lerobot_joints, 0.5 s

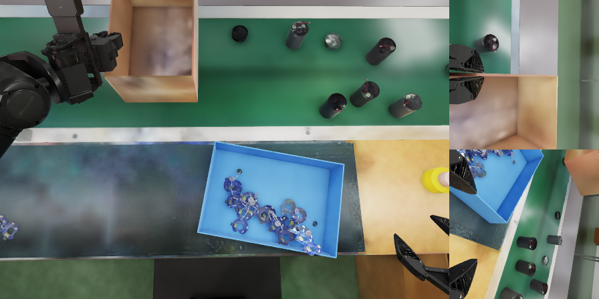R joints 31 -8 -60 -140 -1 42 79, 271 -443 233, 75 31 -59, 40 -91 3, 92. L joints -79 43 -74 -75 103 36 40, 723 248 275, 76 0 -65, 0 -100 -1, 4. Camera 311 -6 865, 21 -2 -98, -1 -100 2
{"right_j1.pos": 31.4, "right_j2.pos": -8.4, "right_j3.pos": -59.8, "right_j4.pos": -140.1, "right_j5.pos": -0.6, "right_j6.pos": 42.3, "right_j7.pos": 78.7, "right_grip.pos": 100, "left_j1.pos": -79.3, "left_j2.pos": 42.6, "left_j3.pos": -73.9, "left_j4.pos": -75.0, "left_j5.pos": 102.8, "left_j6.pos": 35.6, "left_j7.pos": 40.3, "left_grip.pos": 4}

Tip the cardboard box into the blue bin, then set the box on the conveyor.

{"right_j1.pos": 31.4, "right_j2.pos": -8.4, "right_j3.pos": -59.8, "right_j4.pos": -140.1, "right_j5.pos": -0.6, "right_j6.pos": 42.3, "right_j7.pos": 78.7, "right_grip.pos": 100, "left_j1.pos": -79.4, "left_j2.pos": 42.7, "left_j3.pos": -73.9, "left_j4.pos": -74.9, "left_j5.pos": 102.7, "left_j6.pos": 35.4, "left_j7.pos": 40.2, "left_grip.pos": 0}
